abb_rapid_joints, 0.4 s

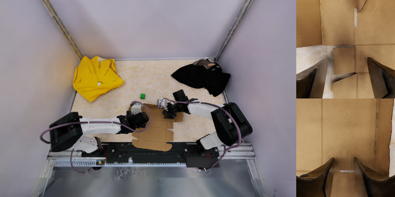R joints 26 87 36 -13 -36 -49, 225 -108 21, 6 69 -72, 99 -11 -2, 33. L joints -64 84 36 -13 -32 -51, 185 71 23, 65 -13 -75, -12 -99 7, 65. Camera -111 -19 855, 49 3 -87, 0 -100 -3
T_ROB_R: MoveAbsJ [26.3,86.5,36.2,-12.6,-35.9,-49.1], vmax, fine, tool0;
T_ROB_R: g_MoveTo 32.7;
T_ROB_L: MoveAbsJ [-64.3,84.4,35.6,-13.2,-32.4,-50.8], vmax, fine, tool0;
T_ROB_L: g_MoveTo 65.3;

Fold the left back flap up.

T_ROB_R: MoveAbsJ [25.9,87.9,34.3,-14.1,-33.6,-48.8], vmax, fine, tool0;
T_ROB_R: g_MoveTo 31.6;
T_ROB_L: MoveAbsJ [-64.2,84.6,35.5,-12.4,-32.3,-50.8], vmax, fine, tool0;
T_ROB_L: g_MoveTo 66.5;
